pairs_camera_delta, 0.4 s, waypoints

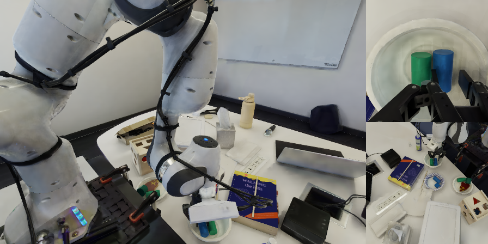R 68 355 633, 3 89 45, -99 8 -9, 34. Camera 650, -2 -90 -44

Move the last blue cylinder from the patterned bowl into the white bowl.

position x=-1 y=-62 z=-6 rotation rx=-1.7 ry=-5.0 rz=+0.3 grip=+7
